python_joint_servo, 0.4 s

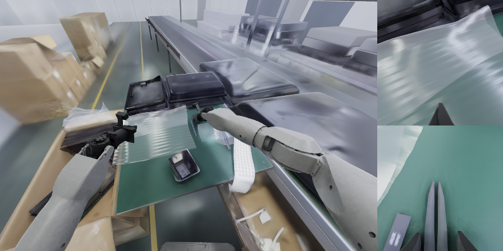R joints -67 -15 86 47 -78 -33 -5, 846 13 15, 56 32 -76, 49 -87 0, 30. L joints -4 40 4 -116 42 43 0, 602 340 180, 88 -22 -43, -24 -97 -1, 0. Torso joints -380. Base. Camera 158 58 656, 70 1 -72, 1 -100 0
right.servo_j([-1.165, -0.263, 1.506, 0.826, -1.369, -0.571, -0.085])
right.gripper.move(0.030)
left.servo_j([-0.076, 0.691, 0.061, -2.026, 0.725, 0.750, -0.004])
left.gripper.move(0.000)
torso.move(-0.380)
base.move(0.000, 0.000, 0.000)

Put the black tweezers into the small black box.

right.servo_j([-1.164, -0.262, 1.507, 0.826, -1.369, -0.570, -0.086])
right.gripper.move(0.000)
base.move(0.000, 0.000, 0.001)
